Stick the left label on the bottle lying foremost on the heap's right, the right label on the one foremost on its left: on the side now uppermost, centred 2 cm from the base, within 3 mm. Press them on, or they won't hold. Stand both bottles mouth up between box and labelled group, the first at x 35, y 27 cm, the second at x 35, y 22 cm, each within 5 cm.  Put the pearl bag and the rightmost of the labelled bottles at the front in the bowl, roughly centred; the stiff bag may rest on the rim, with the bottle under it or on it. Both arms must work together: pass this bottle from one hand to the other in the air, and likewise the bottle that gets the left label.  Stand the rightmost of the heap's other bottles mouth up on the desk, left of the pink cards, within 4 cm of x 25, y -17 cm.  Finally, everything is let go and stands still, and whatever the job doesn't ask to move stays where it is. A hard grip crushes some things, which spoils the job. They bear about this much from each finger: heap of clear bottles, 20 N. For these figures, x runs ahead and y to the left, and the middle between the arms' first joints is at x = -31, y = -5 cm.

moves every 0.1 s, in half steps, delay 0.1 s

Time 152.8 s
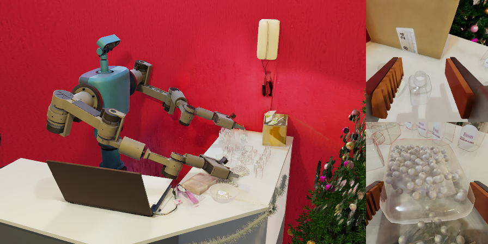C520 R552699640582544537541500409068 L575680732592538505509490401034

hold
hold
R501502502
R500504500
R499504503
R500504500
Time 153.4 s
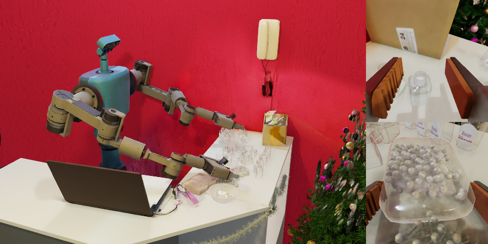C520 R552699639582544537541500409068 L575680732592538505509490401034

R500500500
R500500500
hold
R499500503
R497498499
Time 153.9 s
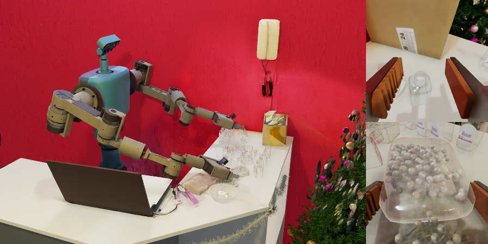C520 R552699639582544537541500409068 L575680732592538505509490401034

hold
hold
R501500502500500500495
R501500502500500500495
R500500500500500500491
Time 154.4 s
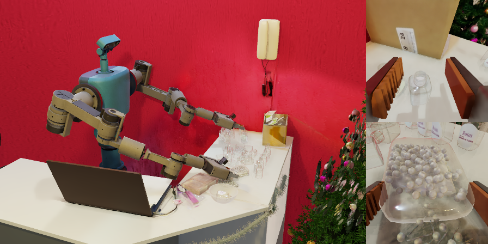C520 R552699639582544537541500409066 L575680732592538505509490401034

R500500500500500500495
R500500500500500500491
R500500500500500500495
R500500500500500500495
R500500500500500500495
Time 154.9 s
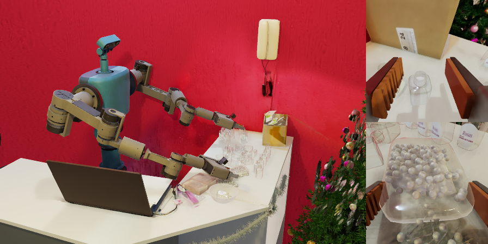C520 R552699639582544537541500409066 L575680732592538505509490401034

R500500500500500500505
R500494500
R500490500
R502484495
R505476490
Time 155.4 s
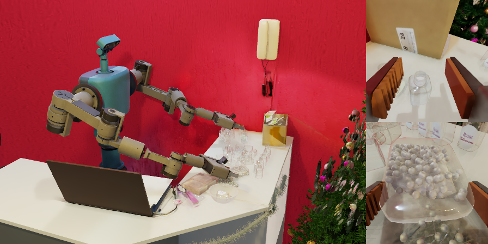C520 R552698639582544537541500409066 L575680732592538505509490401034

R507456489
R508438486
R508430486
R505430492
R502460495
